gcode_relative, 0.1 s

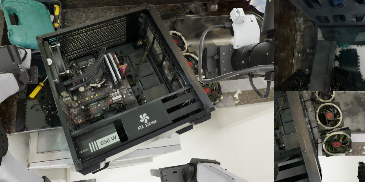R 271 -273 317, 48 -1 -88, -1 -100 0, 94. L 460 342 20, 54 26 -80, 3 -95 -30, 38. Camera 54 -1 725, 37 -11 -92, -14 -99 7

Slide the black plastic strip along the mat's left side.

T2 G91 G1 X-0.2 Y-0.8 Z2.5 A-0.2 B0.1 C-0.3 S38.4
